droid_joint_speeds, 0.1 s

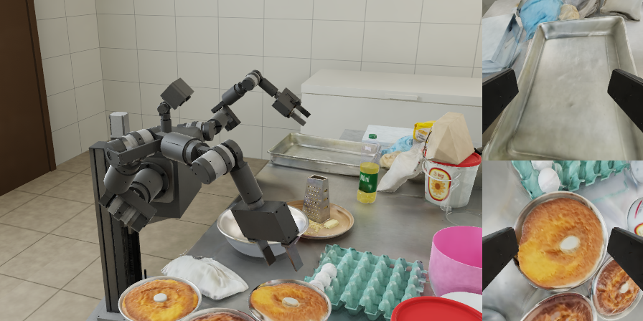R joints 53 61 65 41 11 76 -93, 563 -601 168, 41 5 -91, 74 -60 30, 86. L joints -97 -2 58 -111 -85 79 -9, 526 614 193, 78 -2 -62, -14 -98 -15, 86. Torso joints 377. Base. Head 0 44. Camera 662 -1646 806, -18 92 -34, 98 19 0

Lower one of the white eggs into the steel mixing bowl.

[-0.83, 0.30, 0.32, -0.86, -0.12, 0.40, -0.16, 0.00, 0.00, 0.00, 0.00, 0.00, 0.00, 0.00, 0.00, 0.00, 0.000, 0.003, -0.002, 0.01, 0.00, 0.00]
